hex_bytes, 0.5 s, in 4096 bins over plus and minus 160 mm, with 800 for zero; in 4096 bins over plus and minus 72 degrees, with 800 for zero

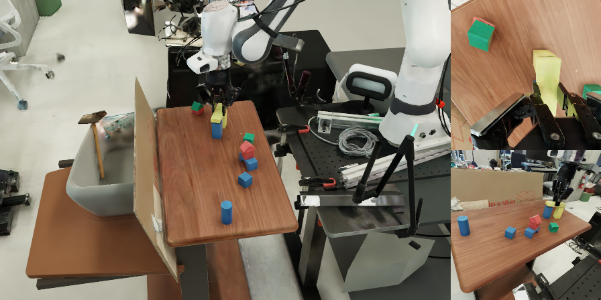R -24 831 1181, 1 100 -1, 97 -1 -25, 29. Camera 913, 0 64 76, 100 0 0

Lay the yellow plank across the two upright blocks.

80680A84D8047FC7FDFFE
